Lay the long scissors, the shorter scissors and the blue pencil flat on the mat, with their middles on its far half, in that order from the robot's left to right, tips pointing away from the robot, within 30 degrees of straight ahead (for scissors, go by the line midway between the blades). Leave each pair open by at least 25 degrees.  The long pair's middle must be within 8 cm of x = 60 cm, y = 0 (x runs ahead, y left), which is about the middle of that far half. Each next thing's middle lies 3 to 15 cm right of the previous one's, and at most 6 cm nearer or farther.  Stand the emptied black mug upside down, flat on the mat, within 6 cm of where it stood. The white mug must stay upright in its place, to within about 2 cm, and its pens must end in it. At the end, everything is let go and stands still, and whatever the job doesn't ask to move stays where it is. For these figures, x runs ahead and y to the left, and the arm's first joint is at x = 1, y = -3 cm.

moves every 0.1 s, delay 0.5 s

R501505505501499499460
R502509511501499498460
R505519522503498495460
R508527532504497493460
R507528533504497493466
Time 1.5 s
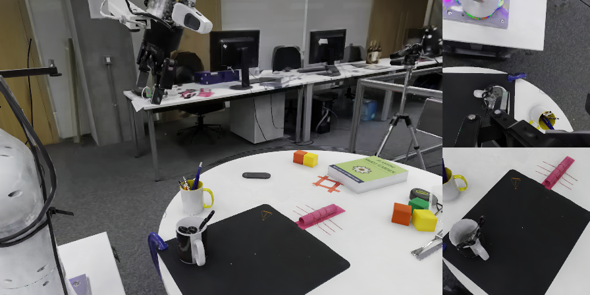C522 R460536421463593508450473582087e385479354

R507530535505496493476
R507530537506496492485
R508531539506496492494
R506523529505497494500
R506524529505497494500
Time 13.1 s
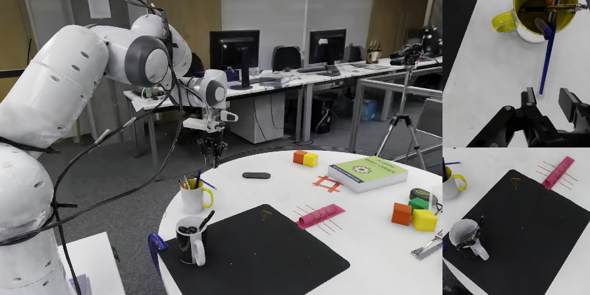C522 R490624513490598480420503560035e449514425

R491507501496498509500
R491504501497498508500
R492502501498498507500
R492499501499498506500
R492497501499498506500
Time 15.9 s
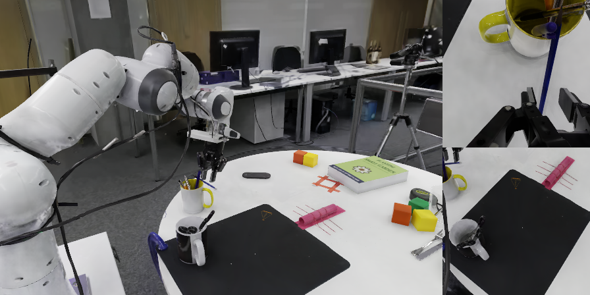C522 R486637511478593469418500558035e452529432

R499505499
R500504499
R500504500
R500504500
R499502498
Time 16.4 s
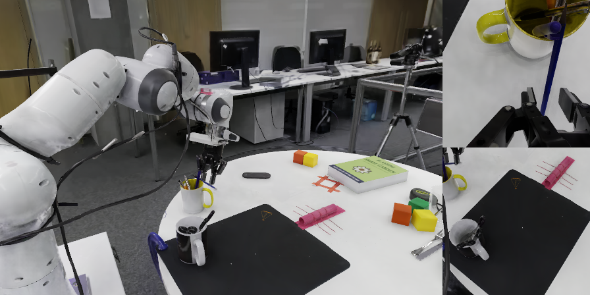C522 R485639511479593469418500557035e452529432

R498500498
R497497498
R497496499
R497496499
R498497500
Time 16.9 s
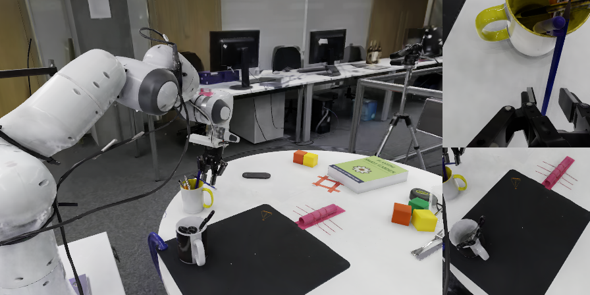C522 R486641511479593471418500558035e452529431

R500500500
R500501500
R501502500
hold
hold
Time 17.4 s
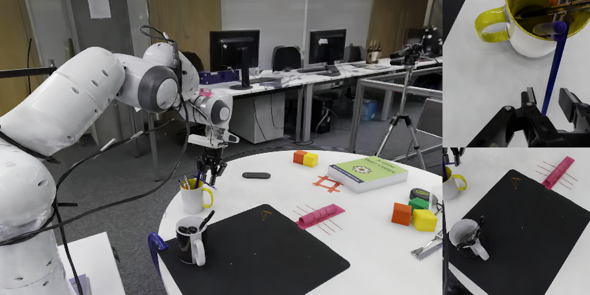C522 R485640510479594472418499557035e452528431

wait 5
R500501501500499500466
R500501501500499500466
R501501501500499500469
R501501501500499500479
R501501501500499500489
R501501501500499500494
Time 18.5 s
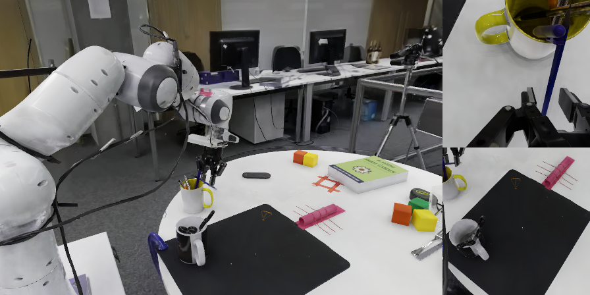C522 R485640510479594472418499558032e452527430

R501498502500499500494
R501495503500499500494
R500486504
R500476506
R499461505
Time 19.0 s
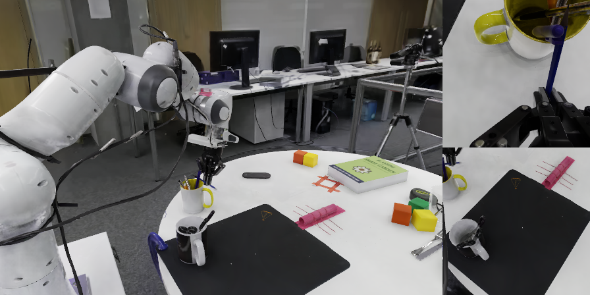C522 R485640511479594472418499558007e452527430

R498447502
R498446499
R497451497
R496467495
R495481494
R494491494497500502494
R494494494497500502494
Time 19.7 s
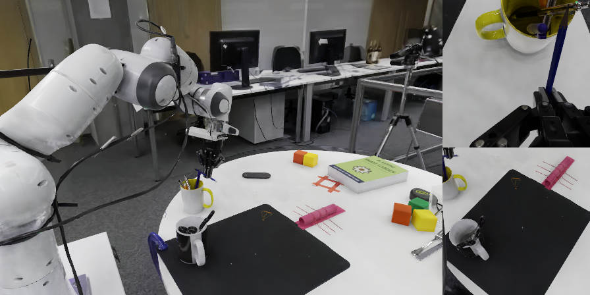C522 R486630514480594473418499557007e451525430

R494494494498500502494
R496494496
R498494497
R499495498
R501497498
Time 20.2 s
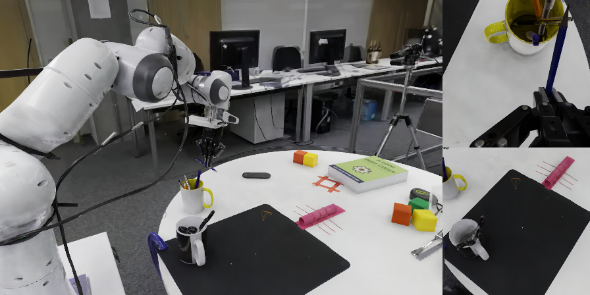C522 R486623513480594473418499557007e450521429

R501499499
hold
hold
hold
hold
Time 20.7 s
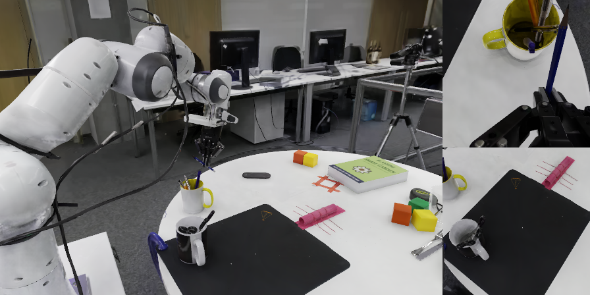C522 R484621513479594472418499557007e450521429

R502501497499502499494
R503502494499505498494
R508503487498512497494
R511504481497518495494
R515505476496523493494
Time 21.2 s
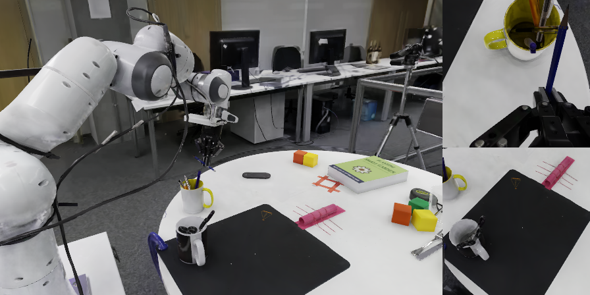C522 R485621513479594472418499557007e450520429

R517505474497526492494
R517506474497527492494
R517506473497528491494
R517506473497528491494
R516506473497528491494
R515506473497528491494
